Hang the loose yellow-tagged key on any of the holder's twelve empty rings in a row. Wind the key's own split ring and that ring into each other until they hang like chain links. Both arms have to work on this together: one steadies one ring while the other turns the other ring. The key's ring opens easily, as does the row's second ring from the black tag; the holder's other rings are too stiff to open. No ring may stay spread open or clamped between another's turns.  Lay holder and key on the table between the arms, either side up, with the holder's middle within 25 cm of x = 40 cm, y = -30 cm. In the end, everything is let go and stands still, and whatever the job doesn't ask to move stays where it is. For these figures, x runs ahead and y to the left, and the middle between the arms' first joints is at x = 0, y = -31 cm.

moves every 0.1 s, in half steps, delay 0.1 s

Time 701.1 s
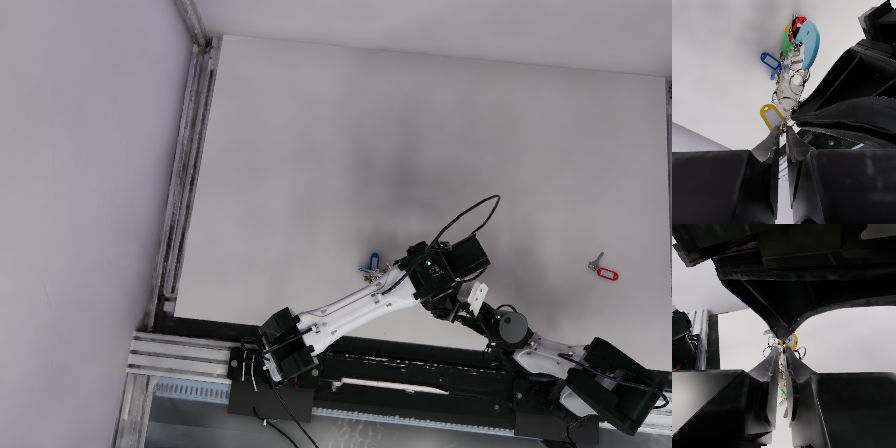C577 R531792294414478546547500588001 L530792295501597524539522411003

R500496500 L485496495499490508497
R500494500 L485496495499492506497
R500496500 L485496495499494506497
R500496500 L485496495499494506497
R500496500 L485498495499494508497
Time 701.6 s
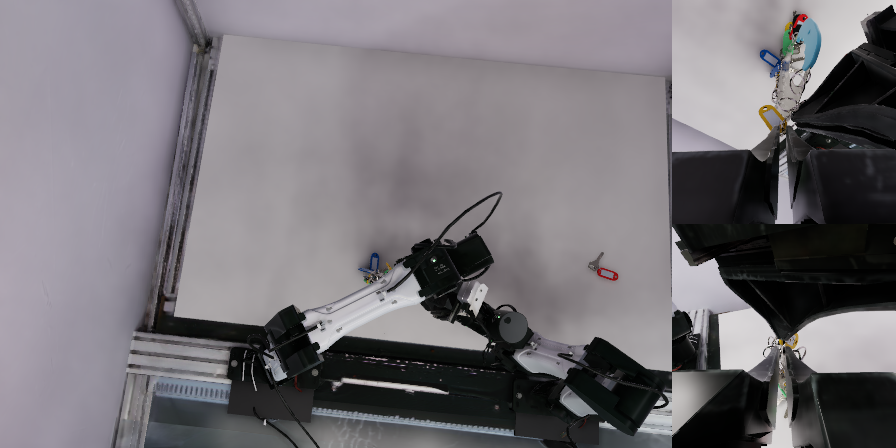C577 R531792294414478545546500589001 L530791295501597524541522412003

R500496500 L485500495499496508497
R502496502 L485500495499498508497
R502496502 L486500497
R502496502 L490500497
R502496504 L490500499
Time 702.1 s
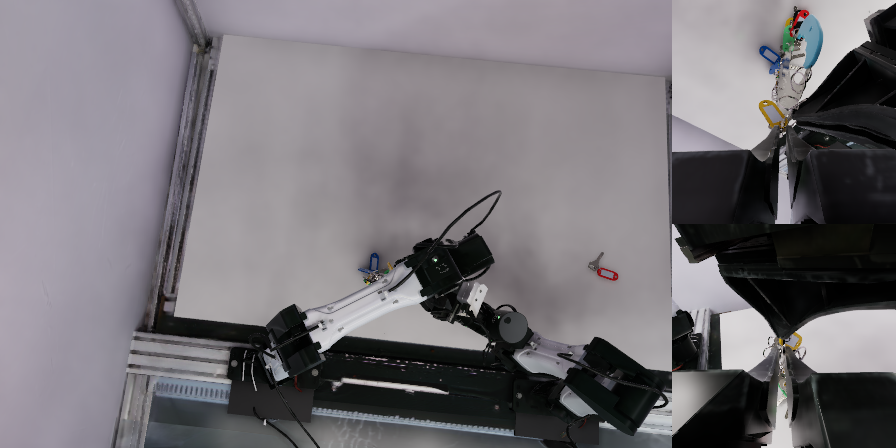C577 R531792293413478544545500589001 L529791295499597524543522412003

R502496504 L492500499
R502496504 L492500501
R502496504 L496500500
R502496504
R502496504
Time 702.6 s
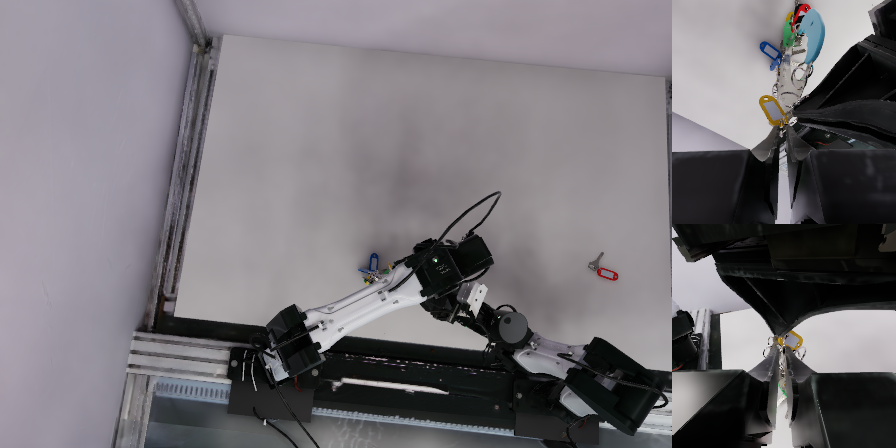C577 R531792293413478544545500589001 L528791294497597523542522412003

R502496502
R502496502
R502496502
R502496502
hold
R502496502
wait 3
L500498500503502492497
L500498500504504483497
L500496500505506475497
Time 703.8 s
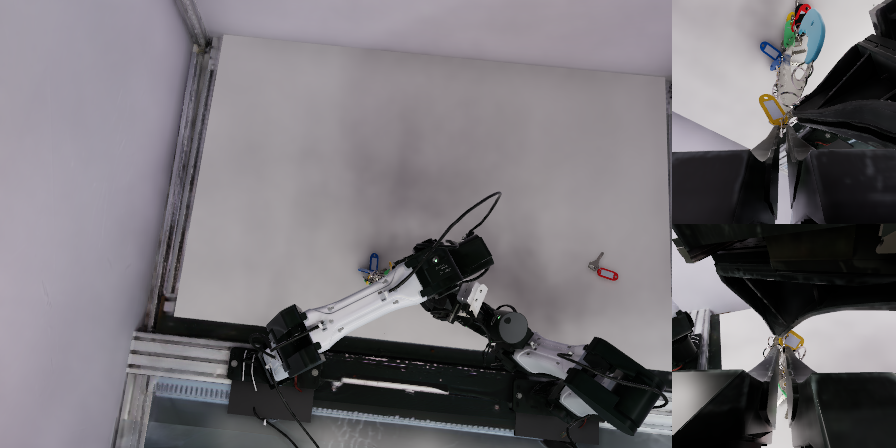C577 R531792293413477545546500589001 L528792294497597524542523412003

L502490498507508469497
L506486499506506465497
L506486499506506465497
L506490499506506463497
L508492501506508463497
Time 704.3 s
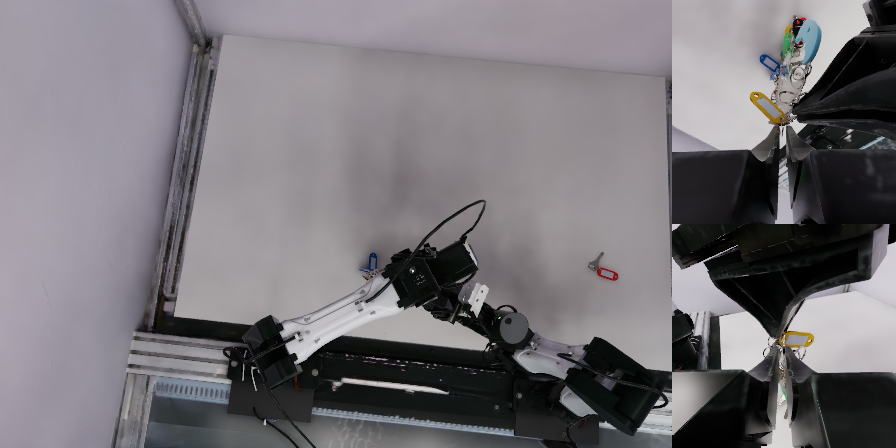C577 R531791293414476545546500589001 L527791294510595529542522412003

L512492501508508461497
L520492500506508459497
L524494498506510457497
L526492499505510455497
L528492499507510455497
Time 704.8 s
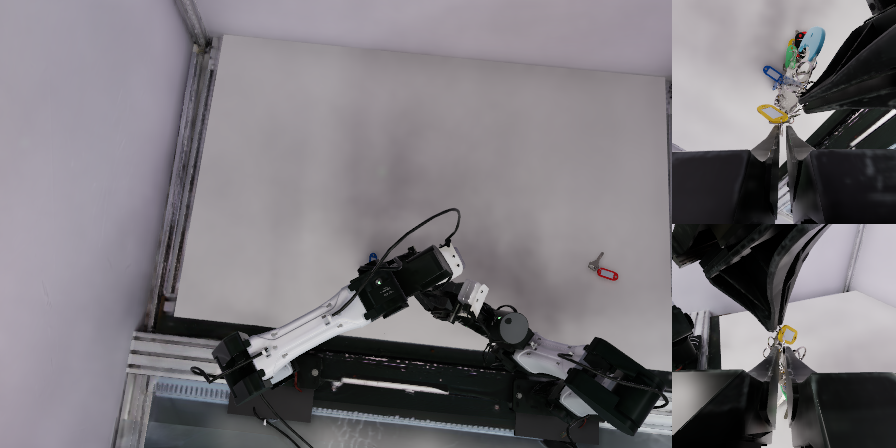C577 R531791293414477545546500589001 L524791294527590535543521412003

L530490499507510455497
L532488499506510463497
L532488499503508472497
L534488500500508478497
L530494499498508482497
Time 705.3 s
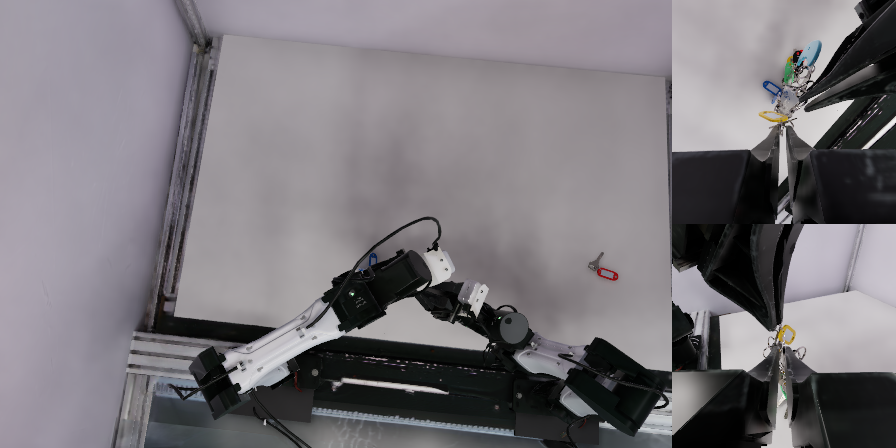C577 R531791293414477545546500589001 L525791295539584538544520413003

L526498495497506486497
L522498496497506486497
L520498496497506488497
L514496497497504490497
L508496497499502494497
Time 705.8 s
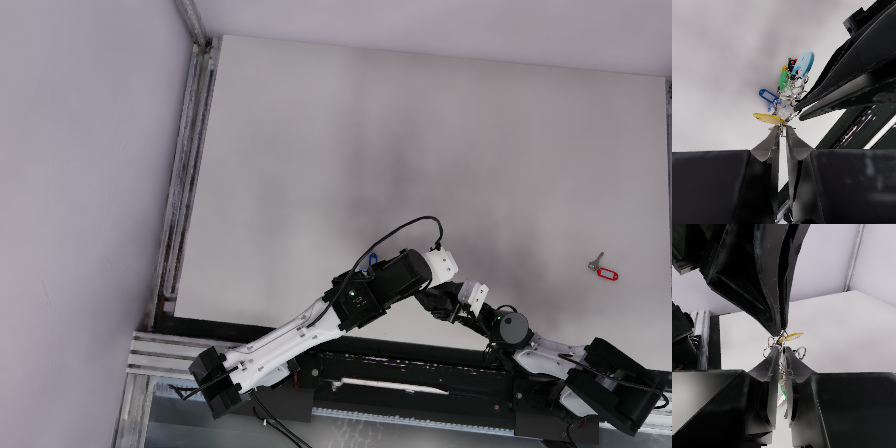C577 R531791293414477545546500589001 L528791295544582536543516411003

L504496498
hold
hold
hold
hold
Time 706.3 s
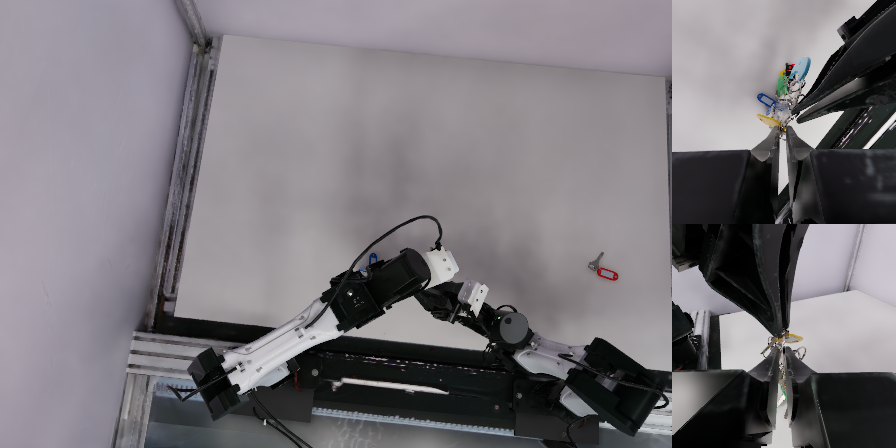C577 R531791293414477545546500589001 L528790294546581536543515411003

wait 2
L496500498502498498497
L494498497506498495497
L492496497507498493497
L494490499511496491497
L496488498513496491497
L496492498513496491497
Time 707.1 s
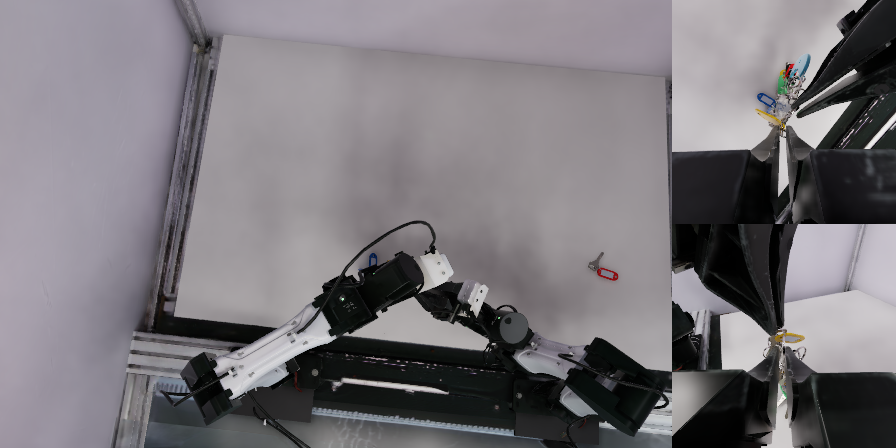C577 R531791293413477544546500589001 L527790293549578538543516411003

L498494502517494488497
L498494504521492486497
L503494506524492483497
L505492508528492479497
L507488511530490477497
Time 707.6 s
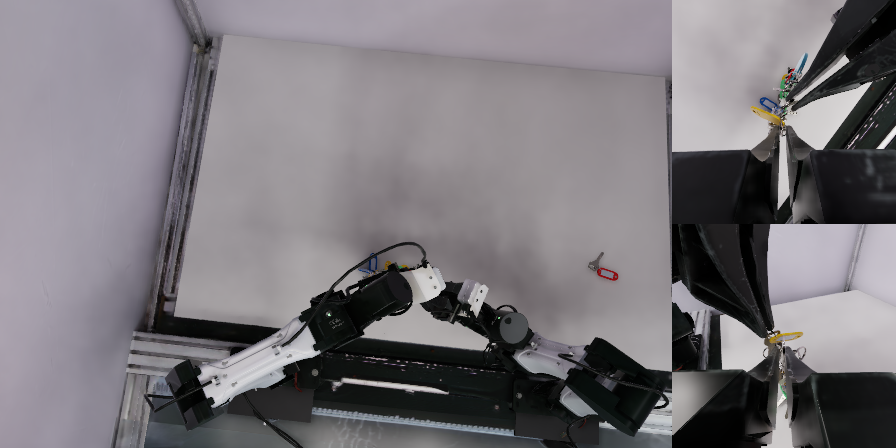C577 R531791293413477544546500589001 L525791291553572544543522413003

L507488511530490477497
L507484513532490477497
L508484515532492479497
L508484515532492479497
L508482515534494478497
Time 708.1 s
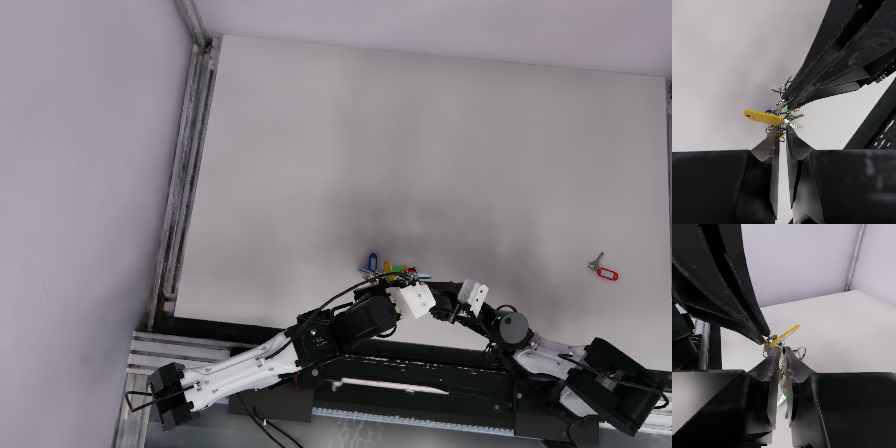C577 R531791293413477544546500589001 L526793290561556556547531417003

L508482515527494485497
L506480517519494490497
L506476517511492493497
L506484516508494495497
L503490512506494497497
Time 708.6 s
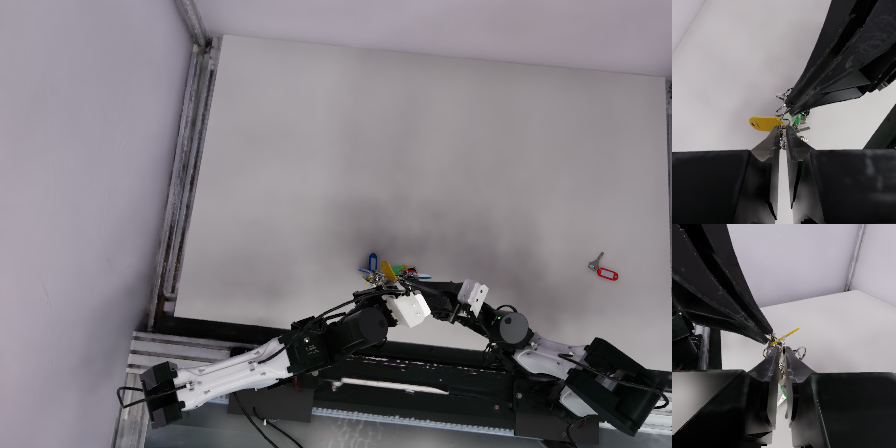C577 R531791293413477544546500589001 L526792291565547560549535420003

L501492512506494499497
L501494508504496500497
L501496506
hold
hold
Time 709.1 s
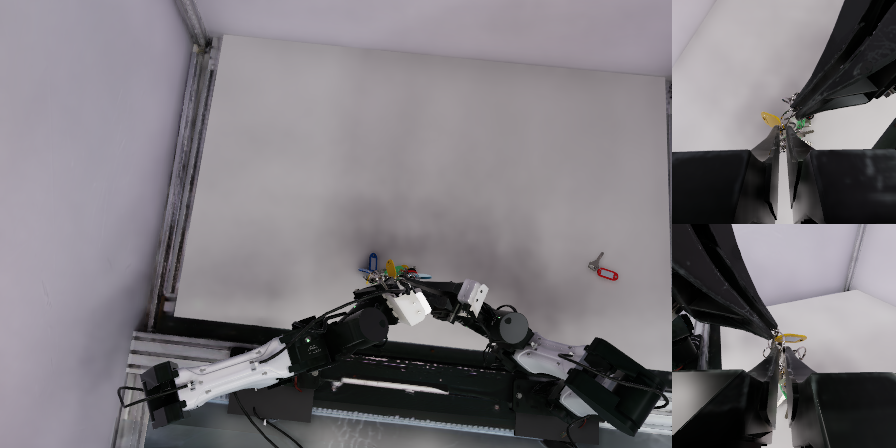C577 R531791293413477545546500589001 L527791293563545563551536422003

hold
hold
hold
hold
R498500500495500492500 L502498498
R498498500493500487500 L500496496502502498497
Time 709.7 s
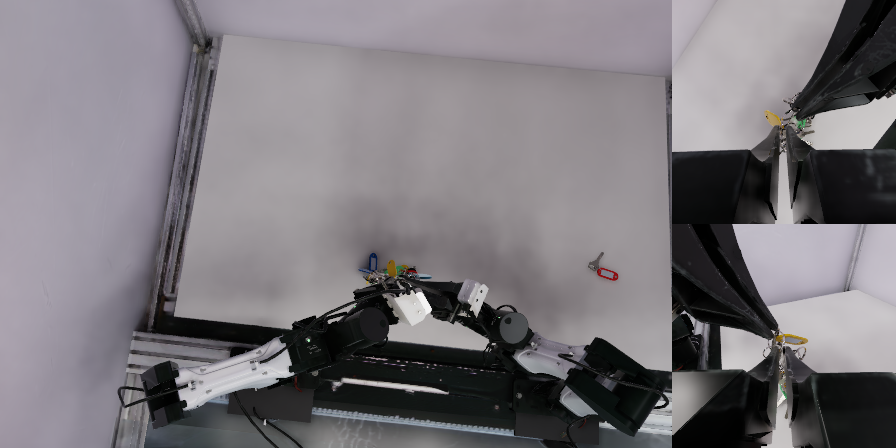C577 R531791293413477545546500589001 L527791293563545563551537422003

R498498500490500481500 L499496494
R496496504490500477500 L497496492501502494497
R491498507489500475500 L497496492503502494497
R489498509489500473500 L495496492503502494497
R489500509489500473500 L495504494
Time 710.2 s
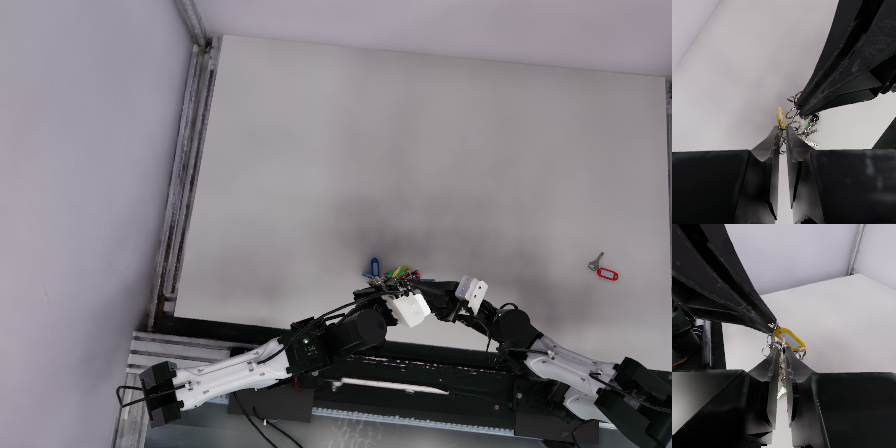C577 R532791293412490546546502589001 L527789292565542563552536422003

R491500507491500471500 L496510498502502498497
R491500507491500471500 L496512498
R492500505491500469500 L498512498502502498497
R492502503489500469500 L500510498
R492502501489498469500 L500508498502504496497
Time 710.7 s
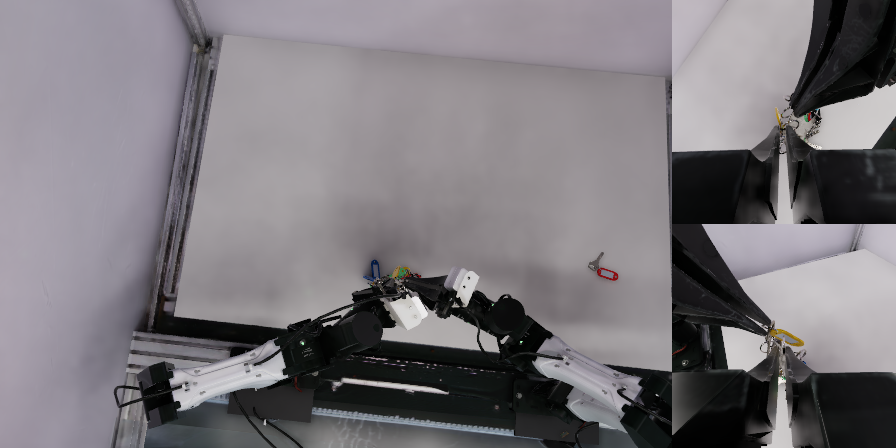C577 R531790294412507546546502589001 L526789292566540563552536422003

R494500501489498469500 L500504500
R494500503491500469500 L502502498502504496497
R496500500491500469500 L502500500502504496497
R498500500491500471500
R498500500494500477500
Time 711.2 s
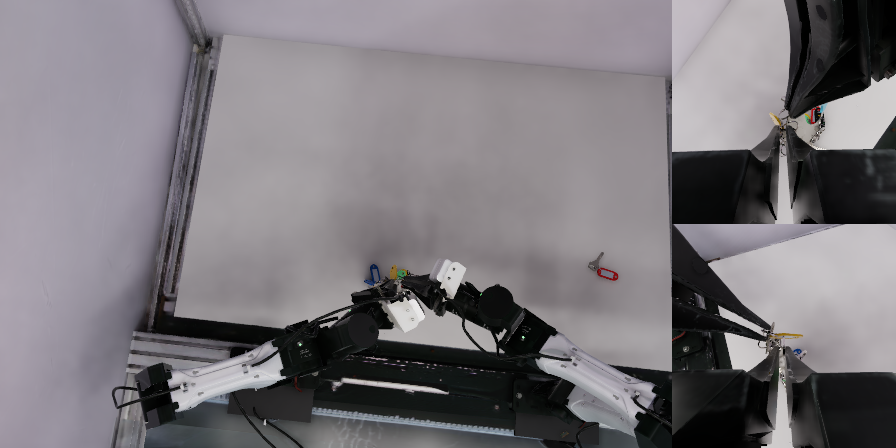C577 R530790294414524545546502589001 L527790291569538562551536422003

R500500500496498484500
R498500500499498490500
R496498500501498494500
R496498502501498494500
R496498502501500494500
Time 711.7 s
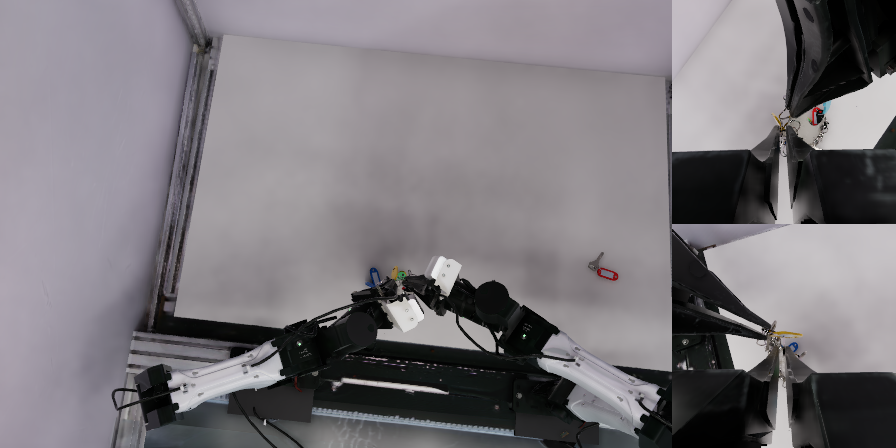C577 R531790294415529544547501588001 L527790291569538562550536421003

R496498502
R496498502
R496498502
R496498502
hold
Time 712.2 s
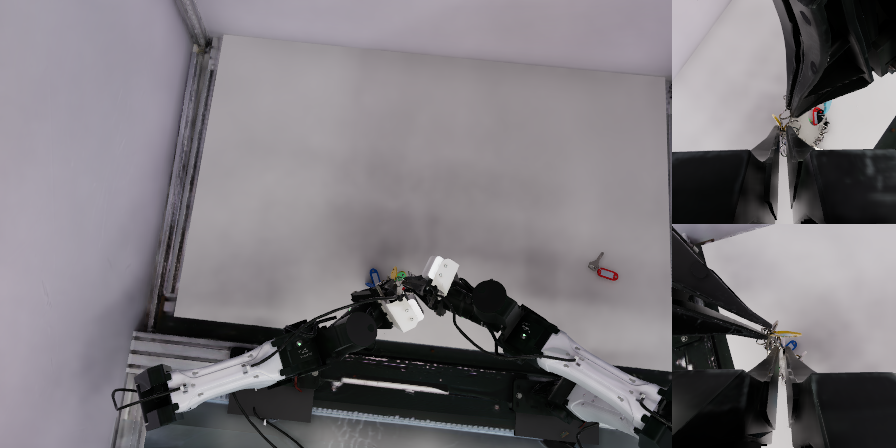C577 R530790294416531544546500589001 L527790291569538562550536421003

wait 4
R498498500
hold
R498498498500498502500
R498498498
hold
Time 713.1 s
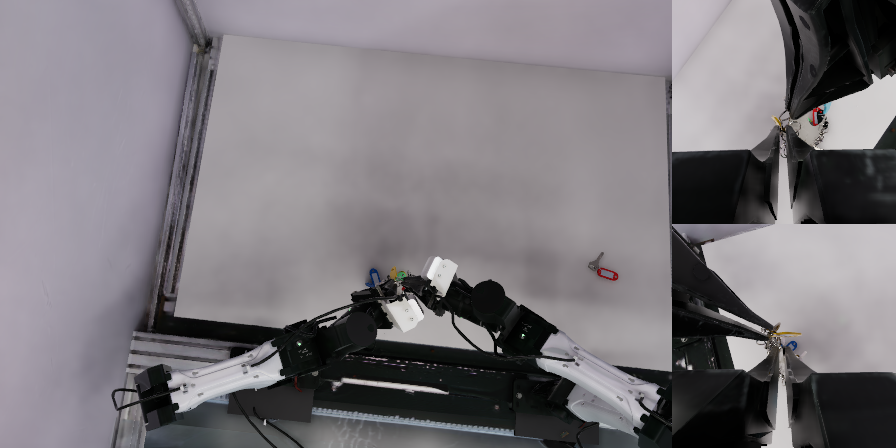C577 R530790294416531544546500589001 L527790291569538562550536421003

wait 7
R498500496 L500502500502500500497
R497500494
R497500494 L500500502
R498500496 L502496502504502500497
R498502496 L502494502
R498502496 L502494500
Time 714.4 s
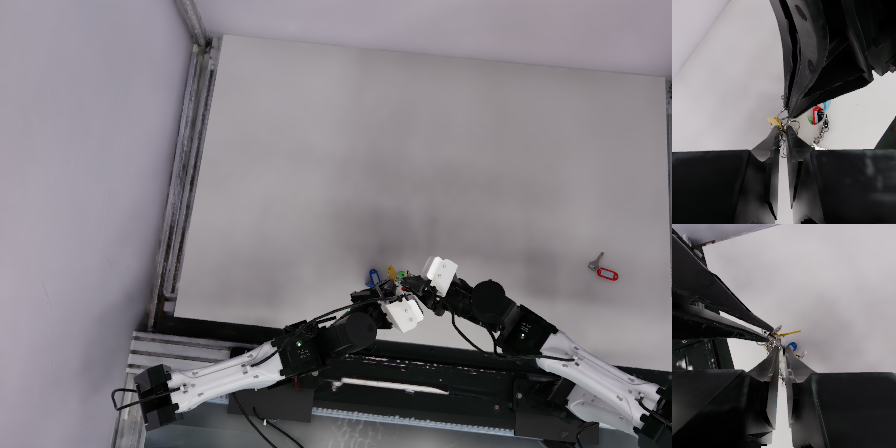C577 R530790294416531544546500589001 L527790291569538562550537422003

R498502496
R500502496
R500502496
R500502496
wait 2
R500502496
hold
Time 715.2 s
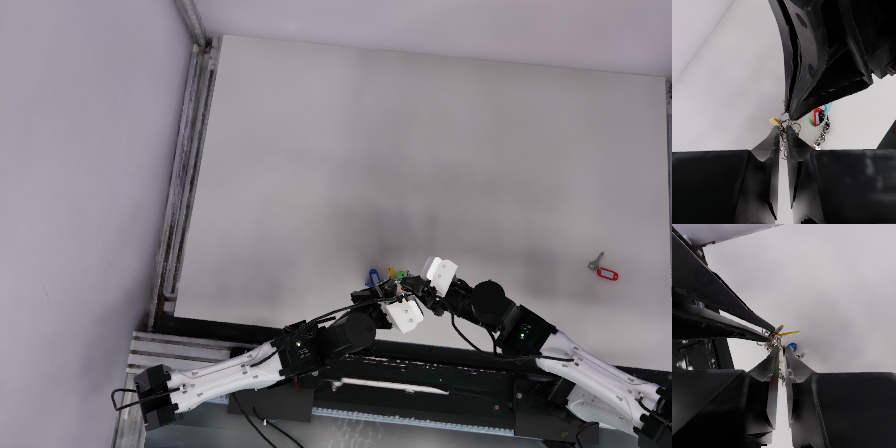C577 R529790294415531544546500589001 L527790291570537562550537422003

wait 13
R502502500
hold
R502502502
R504502504
R504500504 L500500502
R504500502 L500500502502500502497
R504502502 L500500502502500504497
R504502504 L500500502504502504497
R504500504
R504500502 L498496502
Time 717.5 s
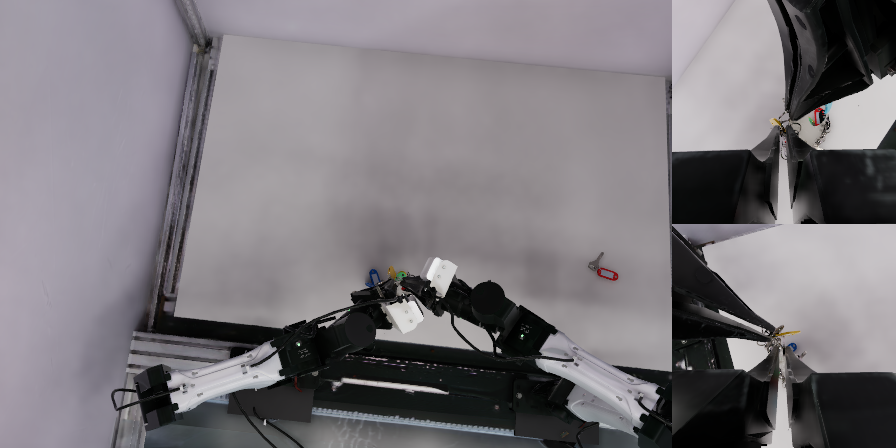C577 R529790294416530544546500589001 L527790292570537562549538422003

hold
hold
hold
hold
hold
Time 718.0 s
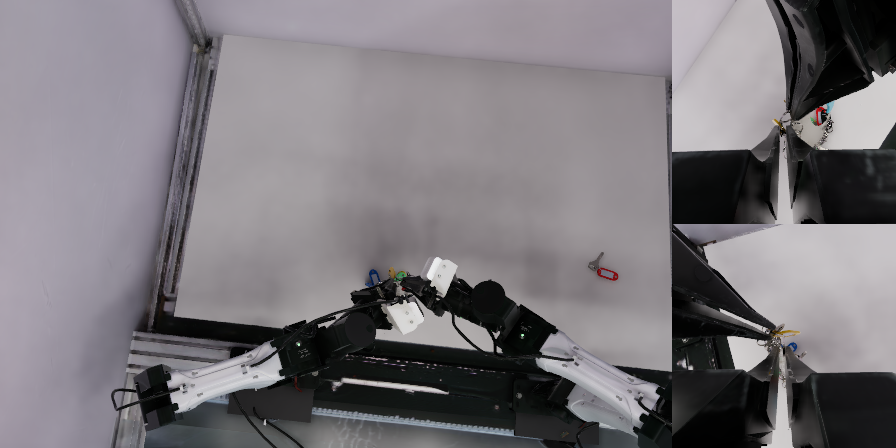C577 R529790293415531543545500589001 L527790292569537562548540422003

hold
R503498508
R503500510502506498500
R503500510502506498500
R505500512502506498500
R505498514502508500500
R508498515502508500500 L500502500498498498497
R508498517502508500500
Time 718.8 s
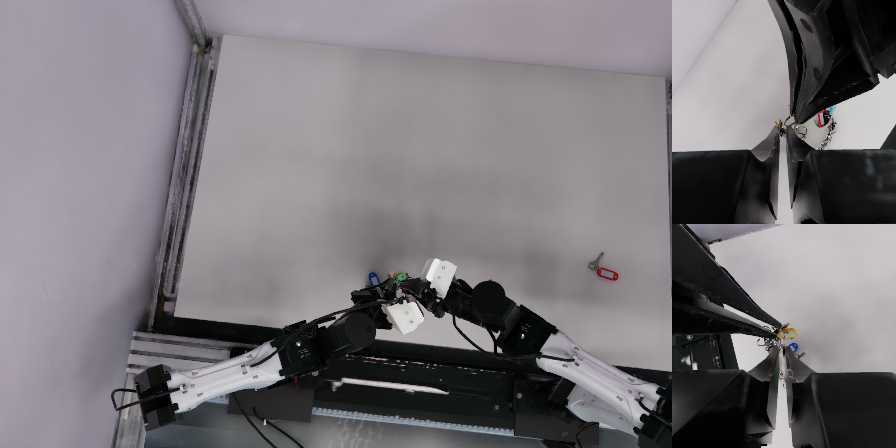C577 R529790293414531541544501590001 L527790292570537562549540422003

R510498517502508500500
R510498519502508500500 L500500500496498498497
R510498517502508500500
R508498515502506500500 L500500498496498496497
R505498514502506500500
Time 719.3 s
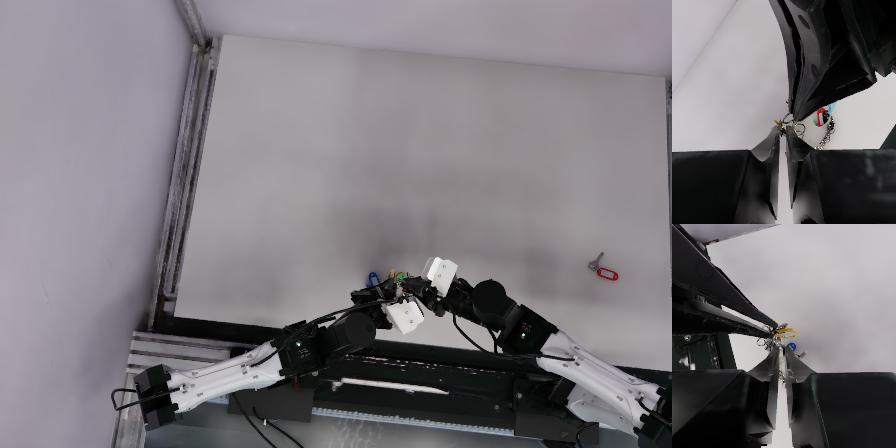C577 R530790293415531542544501590001 L527790292569537562549539422003

R505500512
R505498510
R503498510
R503500508
R503500506
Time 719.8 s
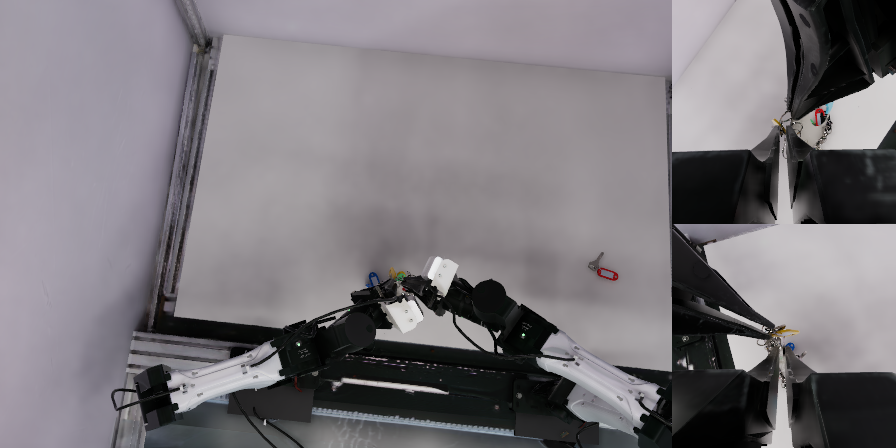C577 R530790294415531543545500589001 L527790292569537562550537422003

R503500506
R503500506
R500500504
hold
hold
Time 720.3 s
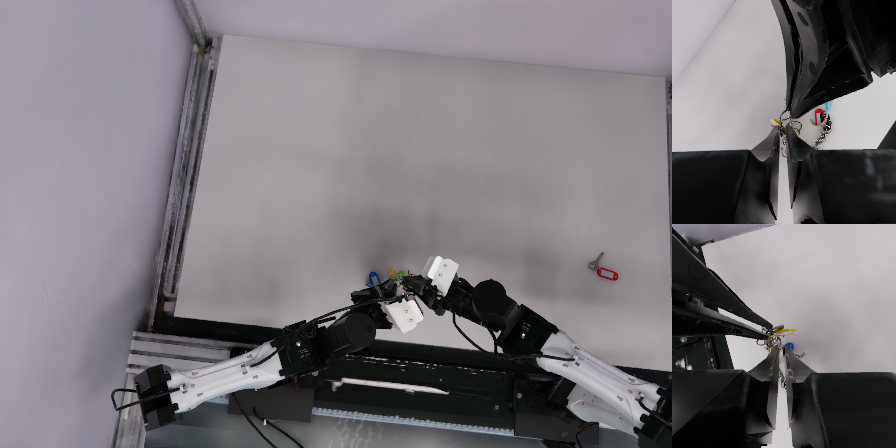C577 R530790294416531544547500589001 L527790292569537562550537422003

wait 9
R498500498
R498500498500498500500
R498500496
R496500496
R495500494
R495500494
R495500494
R498500496
R498500496
hold
R498500496
R498500496500498500500
R497500494
R495500494
R495500492500496500500
R495500492
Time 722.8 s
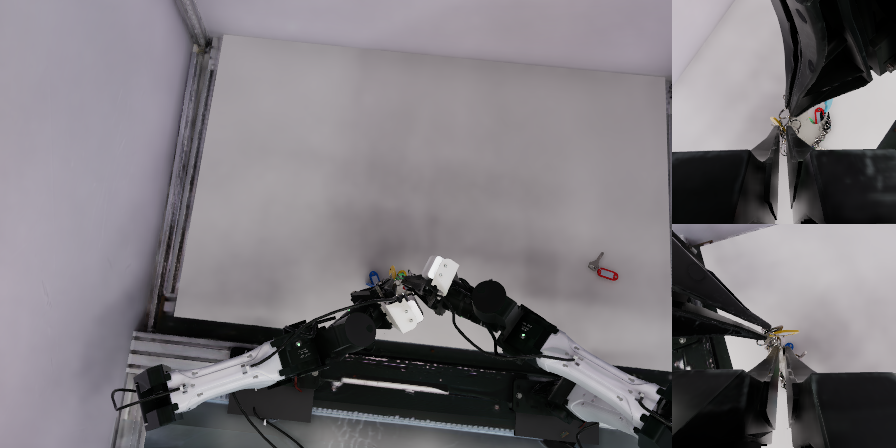C577 R530790294416531545547500588001 L527790292569537562550537422003

R495500494
R497500494
R498500496
R498500496
R498500496
R498500496
R498500496
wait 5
L500500500498498498497
hold
L502500500496498496497
hold
hold
hold
hold
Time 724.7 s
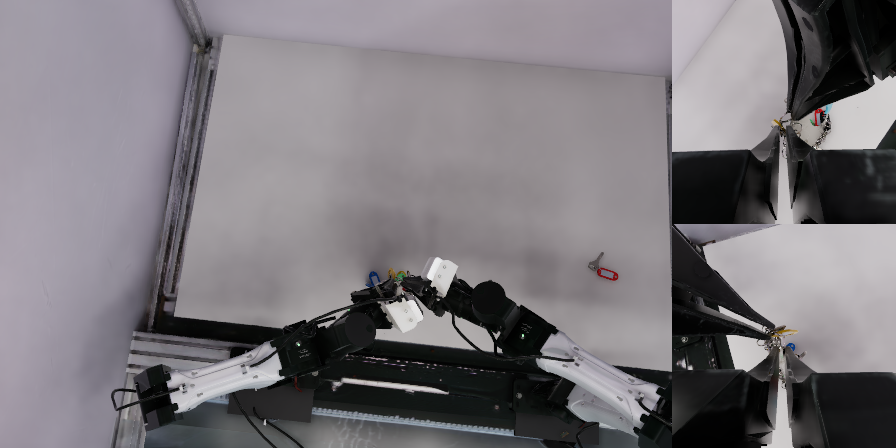C577 R530790294415531544546500589001 L527790292569537562551536422003

hold
hold
hold
hold
hold
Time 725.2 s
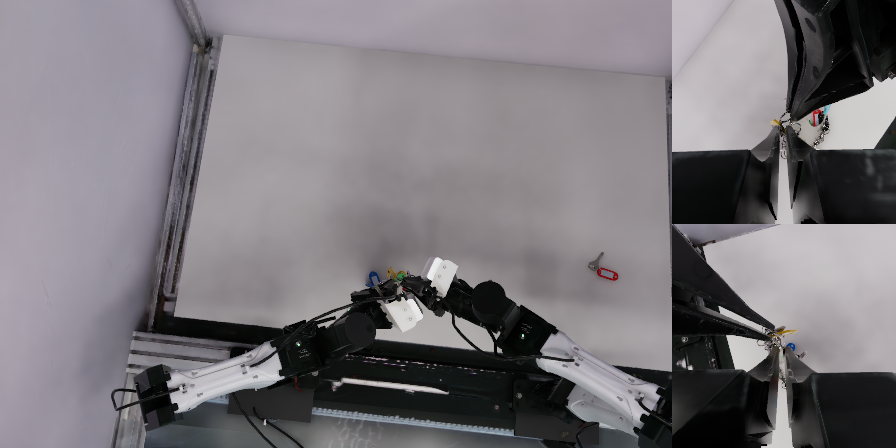C577 R530790294415531544546500589001 L527790291569537562551535422003

hold
L500500498498500498497
R498500498
R498500496
R497500494500498500500
R495500494
R497500494
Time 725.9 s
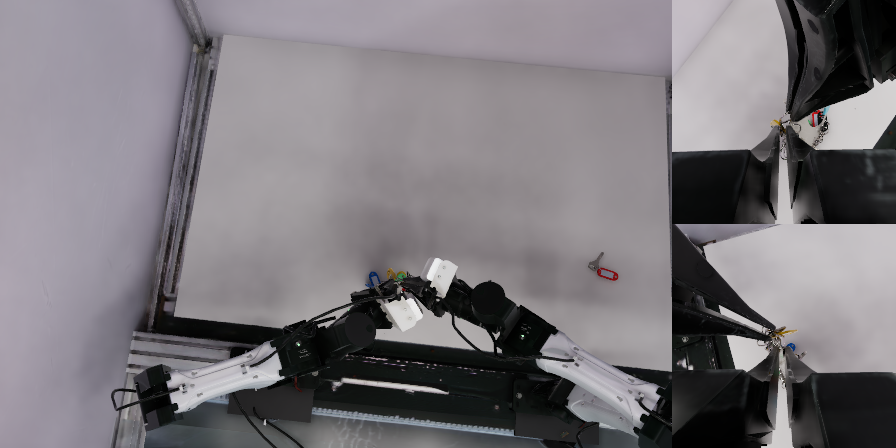C577 R529790293415531543546500589001 L527790291569537562552534422003

R497500494
R497500494
R498500496
R497500494
R498500496
R498500496
R498500496
R498500496
R498500496
R498500496
hold
hold
hold
R498500496 L500500502502500500497
R498500496
R498500496 L500500502504500502497
R498500496
R498500496
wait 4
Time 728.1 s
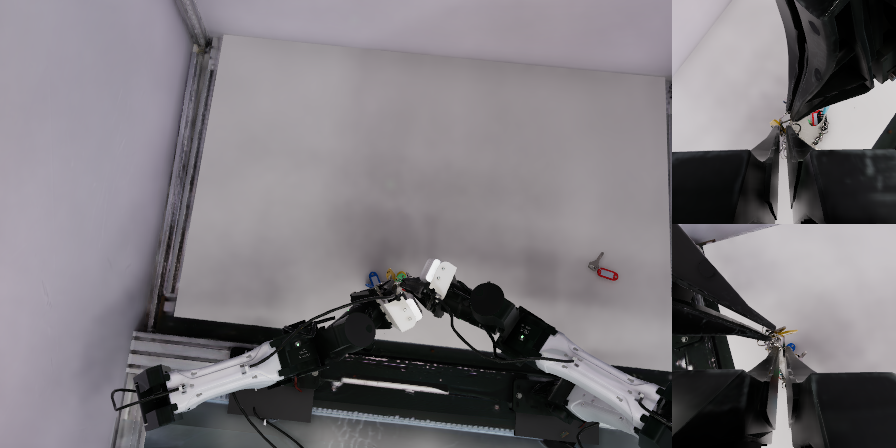C577 R529790293416531544546499589001 L527790291569537562552534421003

hold
hold
hold
hold
hold
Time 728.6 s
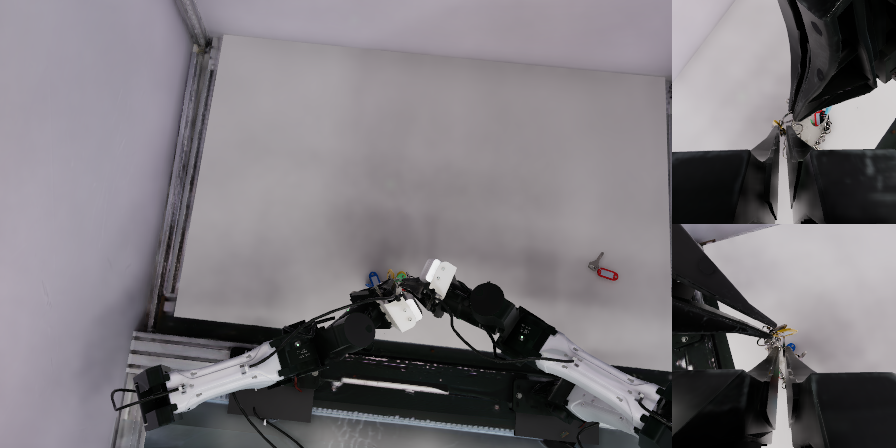C577 R529790293415531544546499589001 L526789292569536563552536423003

L502502498
L504504496
R507500513 L500508496
R515500527502510498500 L499512494496504504497
R515500525502510498500 L497514494496502504497
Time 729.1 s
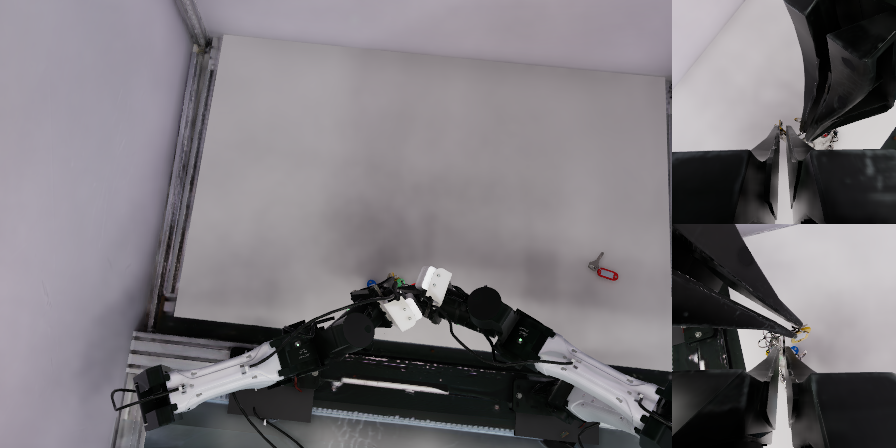C577 R527790289413530538540501592001 L527788292569534564553535423003

R512500523502510498500 L498512496496502504497
R510500519502508498500 L498510496
R507500511502506498500 L496508498
R505500510 L498506498
R503500506 L498504498
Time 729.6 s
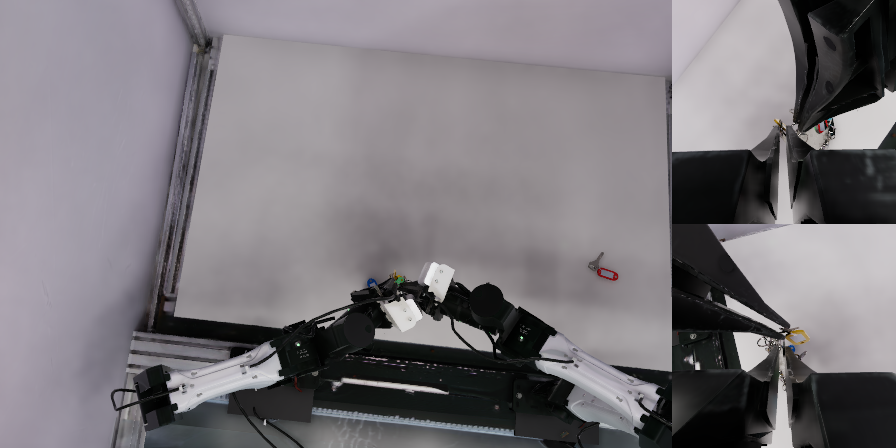C577 R528790291414531540542500591001 L527789292569535563552535422003

R502500504
hold
hold
hold
hold
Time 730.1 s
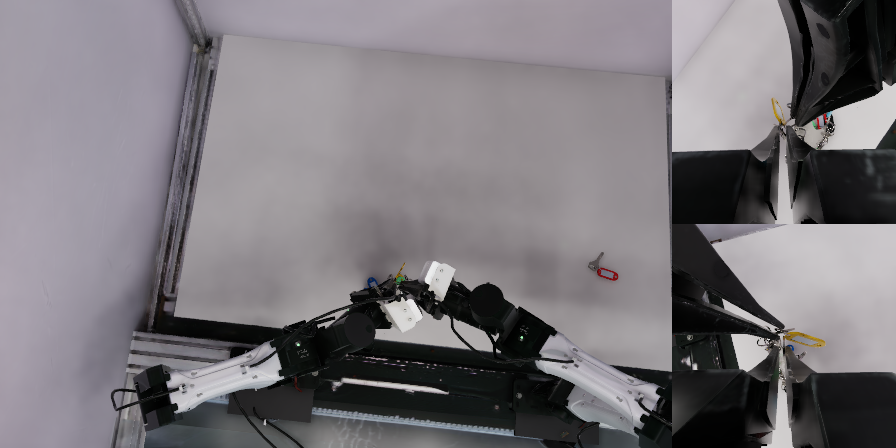C577 R528790292414531541543500590001 L526790292569537562551536422003

L500496502
L500496502
L500496500
L502496500
R502498504 L502496500
R505500508500502500500
R507500511
R510500515500504500500 L500496500
R512498519500506500500 L502496500498500496497
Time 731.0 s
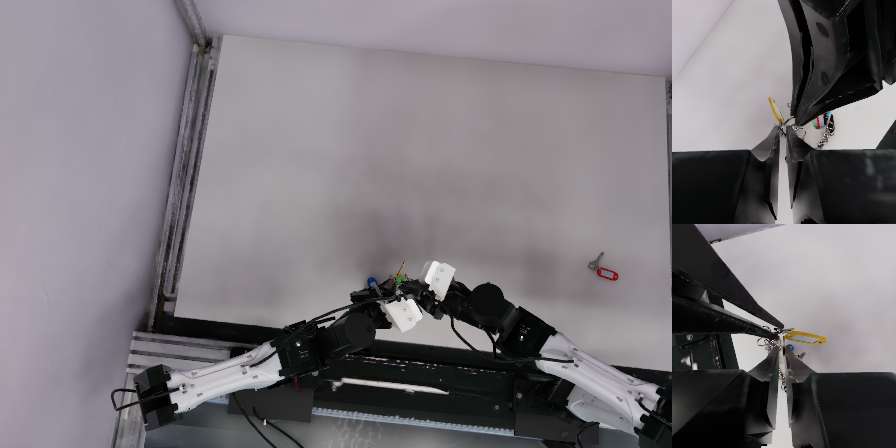C577 R529790292414531541543500590001 L526790292569537563552536422003

R512500521500508500500
R512500519502508500500 L502498498
R510500515502508500500 L502498496
R507500513502506500500 L504498496
R507500511502506500500 L504498496
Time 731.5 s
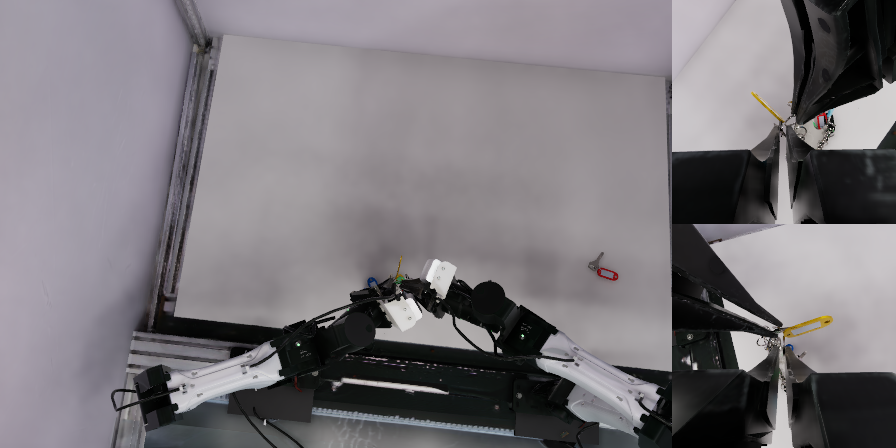C577 R529790292414531541543501590001 L526790292569536563552535422003

R505498512502506500500 L504500498
R505500510
R503500508
R503498506
R503498506
R503498506
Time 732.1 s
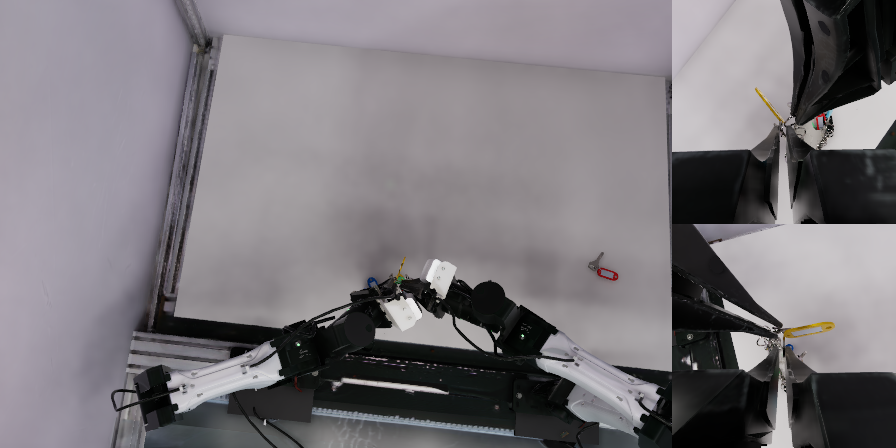C577 R529790292414531541543501590001 L527790292569536562552534422003

R503500508
R503500508
R503498506 L496500502
R503500506 L496500502
R503500506 L496500502
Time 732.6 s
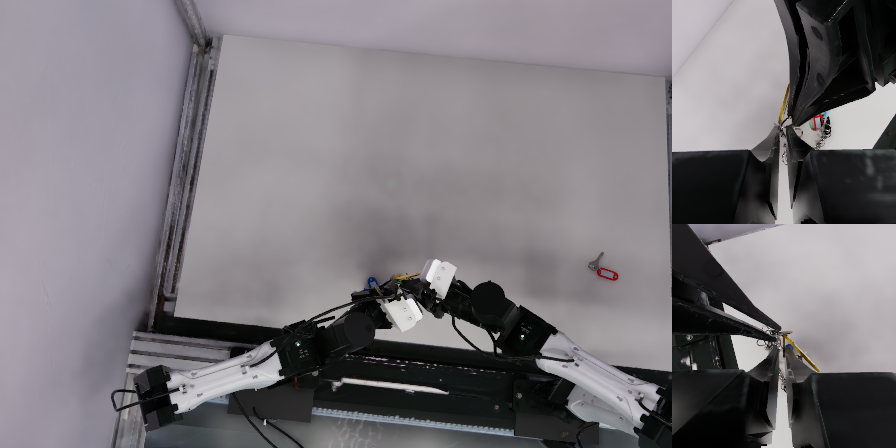C577 R529790292415531542544501590001 L527789291570536561552534421003

R503498506 L496502500
R503500506
R503498506
R502500504
hold
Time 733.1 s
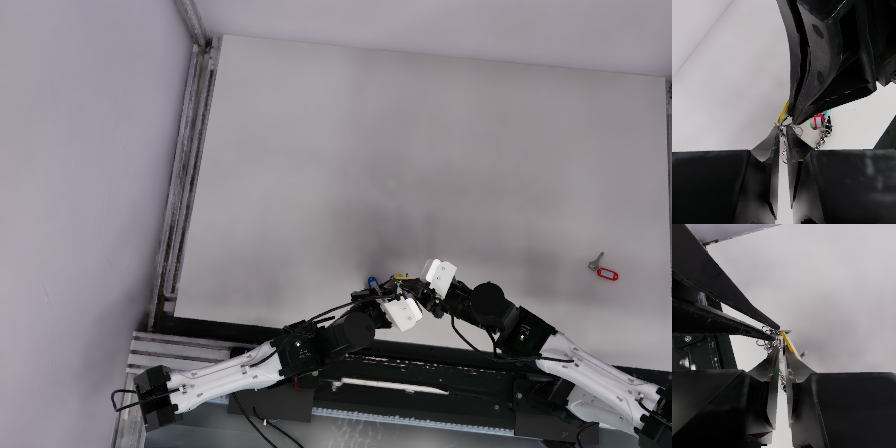C577 R529790293415531543545501589001 L527790291570536562552534421003

hold
hold
hold
hold
hold
hold
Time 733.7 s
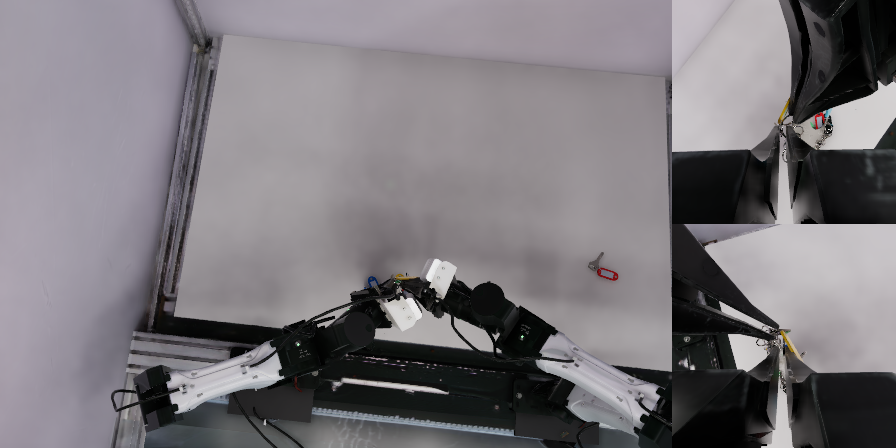C577 R529790293415531543546500589001 L527790292569536562552534422003

hold
L500500504
L499500508
L499498510
L501494510
R495500492498494500500 L501488510
R490500483496490502500 L499478514
